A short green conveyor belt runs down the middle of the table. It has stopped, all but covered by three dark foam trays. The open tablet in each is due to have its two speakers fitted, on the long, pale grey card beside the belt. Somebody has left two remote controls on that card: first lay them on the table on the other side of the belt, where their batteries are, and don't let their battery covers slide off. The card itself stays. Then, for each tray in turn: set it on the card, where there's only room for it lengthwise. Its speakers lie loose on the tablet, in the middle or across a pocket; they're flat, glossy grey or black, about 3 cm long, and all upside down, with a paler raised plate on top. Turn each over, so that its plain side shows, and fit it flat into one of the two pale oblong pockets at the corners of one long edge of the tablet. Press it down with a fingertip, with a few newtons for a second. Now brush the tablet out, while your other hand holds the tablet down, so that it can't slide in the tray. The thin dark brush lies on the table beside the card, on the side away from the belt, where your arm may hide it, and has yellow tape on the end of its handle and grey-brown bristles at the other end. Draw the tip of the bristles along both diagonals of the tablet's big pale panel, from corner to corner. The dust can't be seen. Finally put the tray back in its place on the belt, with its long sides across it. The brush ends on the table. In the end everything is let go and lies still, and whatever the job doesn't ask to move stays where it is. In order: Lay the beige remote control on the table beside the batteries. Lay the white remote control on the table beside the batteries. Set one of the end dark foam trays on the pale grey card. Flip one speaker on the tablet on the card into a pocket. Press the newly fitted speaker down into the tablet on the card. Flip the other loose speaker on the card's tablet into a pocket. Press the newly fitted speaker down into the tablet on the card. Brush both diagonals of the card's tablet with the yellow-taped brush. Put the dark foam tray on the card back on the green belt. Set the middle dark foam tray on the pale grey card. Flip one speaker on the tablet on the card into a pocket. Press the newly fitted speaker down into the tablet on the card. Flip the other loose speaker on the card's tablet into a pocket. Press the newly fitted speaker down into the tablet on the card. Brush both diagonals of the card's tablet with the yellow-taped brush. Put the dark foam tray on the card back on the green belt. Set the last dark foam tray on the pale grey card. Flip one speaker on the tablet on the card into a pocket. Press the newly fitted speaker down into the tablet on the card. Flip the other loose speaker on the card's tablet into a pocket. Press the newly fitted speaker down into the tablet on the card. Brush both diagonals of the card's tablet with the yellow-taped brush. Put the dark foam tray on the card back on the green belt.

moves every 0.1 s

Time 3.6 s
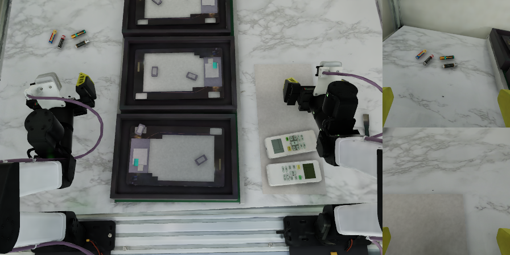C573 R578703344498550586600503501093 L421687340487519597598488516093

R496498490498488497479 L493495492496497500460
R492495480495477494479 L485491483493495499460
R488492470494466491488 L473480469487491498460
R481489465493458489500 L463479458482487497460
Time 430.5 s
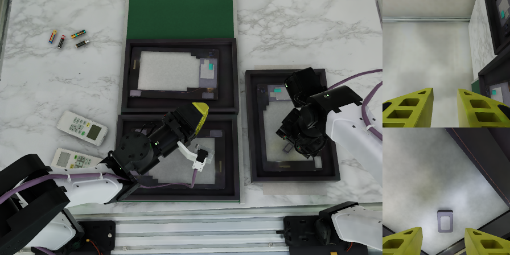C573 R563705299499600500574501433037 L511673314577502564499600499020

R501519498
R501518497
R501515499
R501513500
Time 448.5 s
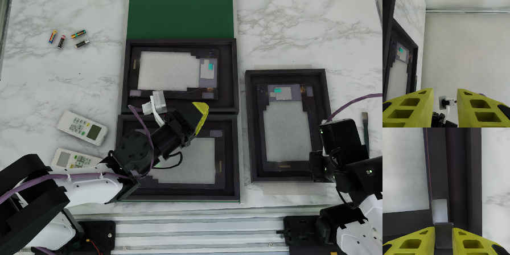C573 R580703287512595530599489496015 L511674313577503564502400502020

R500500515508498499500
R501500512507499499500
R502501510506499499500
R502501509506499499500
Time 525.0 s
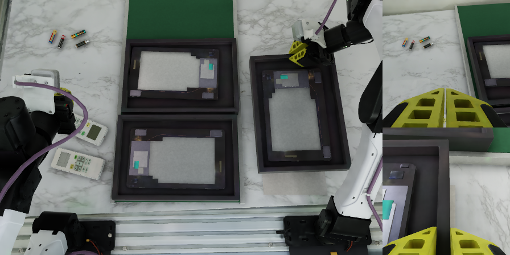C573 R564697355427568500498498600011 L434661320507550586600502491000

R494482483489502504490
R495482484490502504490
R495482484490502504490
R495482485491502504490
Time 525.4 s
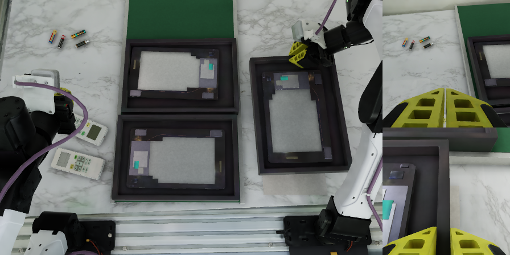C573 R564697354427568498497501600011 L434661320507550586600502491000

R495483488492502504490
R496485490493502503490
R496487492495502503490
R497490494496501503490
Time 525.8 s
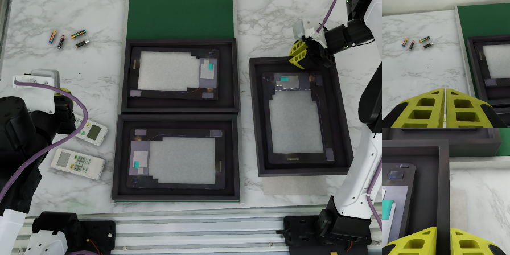C573 R563695352425566495498506600011 L434661320507550586600502491000

R498493496
R499494498
R500497500
R501498501
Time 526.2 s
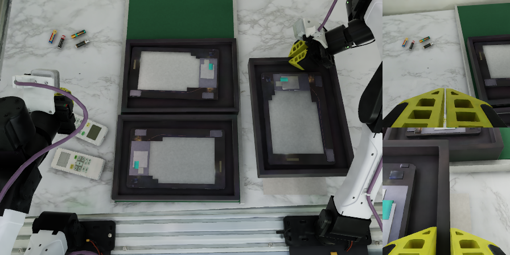C573 R563693351424565493499508600011 L434661320507550586600502491000

R501498501
R501498501
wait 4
R500486503501502499490
R499474504502504499490
R497469510501510499490
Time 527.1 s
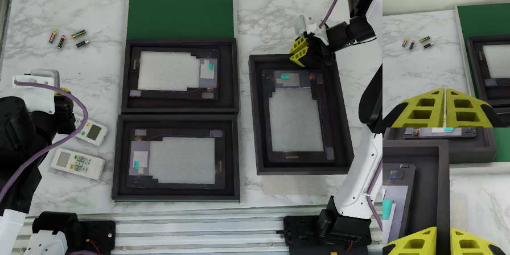C573 R563690352425566496500506600011 L434661320507550586600502491000

R494469514499515500490
R492477519498519501490
R491486525499521501490
R490494529500522501490
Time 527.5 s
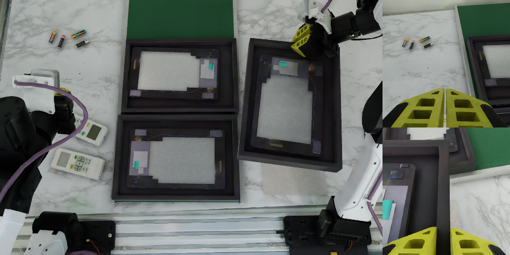C573 R561682355425566506517510598011 L434661320507550586600502491000

R491497532501523501490
R492497536503523501490
R493494538504523500490
R494493540506524500490
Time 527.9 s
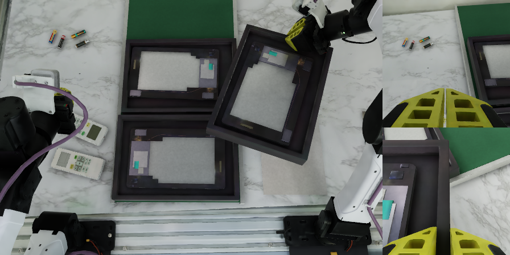C573 R558681359427566516535515593011 L434661320507550586600502491000

R495491542507524499490
R495490543508524499490
R496488546509524499490
R496488548510524499490
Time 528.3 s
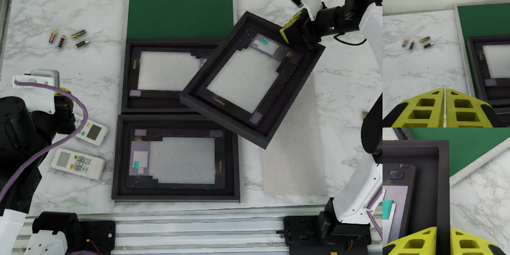C573 R556681365434569529556519581011 L434661320507550586600502491000

R496486549511524499490
R495485552513525498490
R495482554514526498490
R495481558516526498490
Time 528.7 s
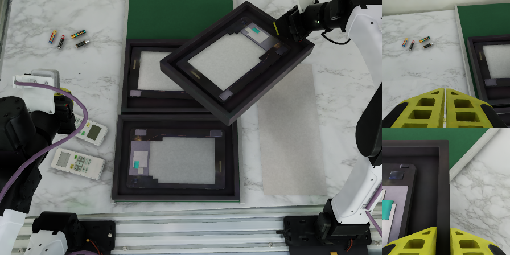C573 R553682371444573539572520566011 L434661320507550586600502491000

R495479561517526498490
R496479565519527498490
R496478569520527498490
R495478574521527498490
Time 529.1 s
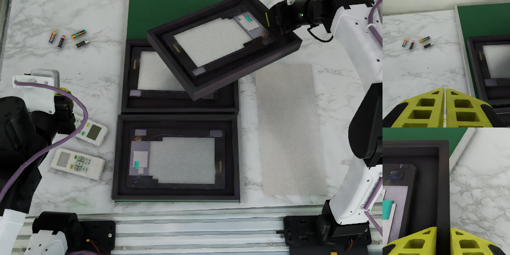C573 R550682378458577548586517548011 L434661320507550586600502491000

R495481578521528498490
R494485577521528498490
R493486576521528498490
R487487574522528498490
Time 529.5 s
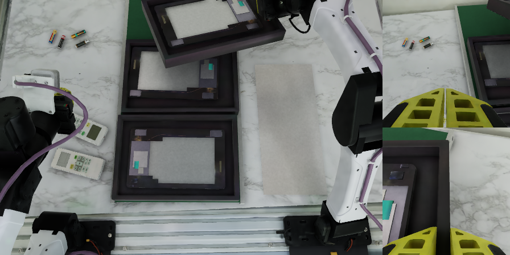C573 R548684387471579555594513531011 L434661320507550586600502491000

R482486572522528497490
R476490564522525498490
R472494556521522498490
R471498547520519498490
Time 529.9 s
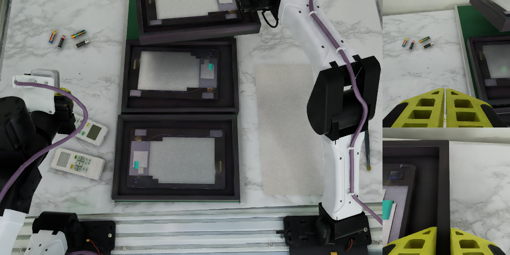C573 R538689396488579560599506512011 L434661320507550586600502491000

R470499544521516498490
R474495542522514499490
R477490541523512500490
R486481542523510502490
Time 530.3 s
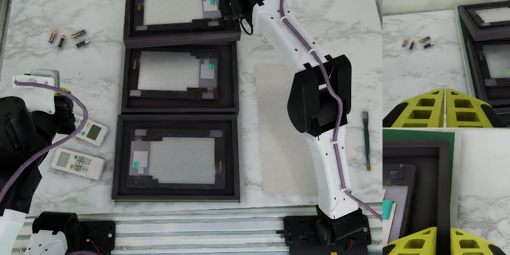C573 R529697396495581558600501507011 L434661320507550586600502491000

R493474544524509503490
R498470545525508504490
R498470545525508503490
R498471544524507503490
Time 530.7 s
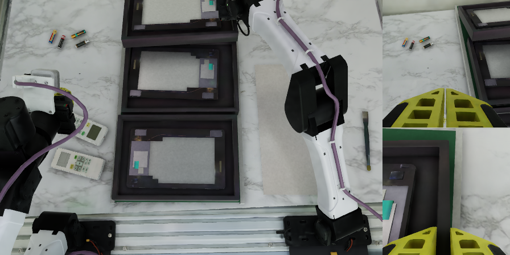C573 R529697396497581559600501504011 L434661320507550586600502491000

R497471544524506503490
R496472542524506504490
R495472539523504505490
R493471537522503506490
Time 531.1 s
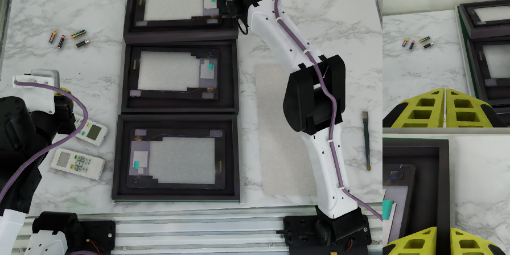C573 R530697399501578562600498501011 L434661320507550586600502491000

R492471534520502506490
R490474530518501507490
R490475527516500507490
R490474524515500507490
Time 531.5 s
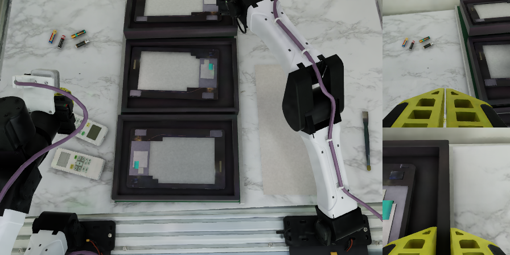C573 R530696402502575566600498500011 L434661320507550586600502491000

R490474522514500506490
R490477519513500506490
R492480516511500505490
R494483513509500504490
